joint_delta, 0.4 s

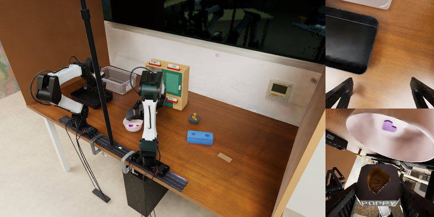R joints 26 104 59 -49 -61 62, 196 11 112, -42 77 -48, -71 -61 -35, 60. L joints 16 49 42 -53 0 0, 211 305 162, 48 13 -87, 26 -97 0, 81. Camera -598 -742 901, 67 47 -57, 57 -82 -1

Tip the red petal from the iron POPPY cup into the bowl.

R490532512490435486459 L500500500500500500499
